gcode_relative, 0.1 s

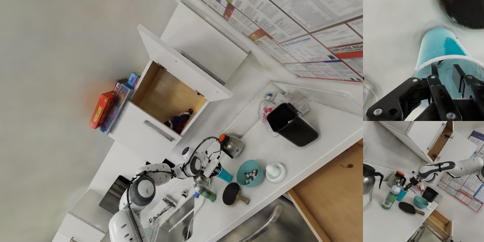R 682 209 91, 18 21 -96, -76 65 0, 26. Camera 106 -659 637, 66 74 -9, 38 -43 -82

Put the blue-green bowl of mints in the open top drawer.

G91 G1 X-0.6 Y-0.7 Z19.1 A0.0 B0.0 C0.0 S26.4
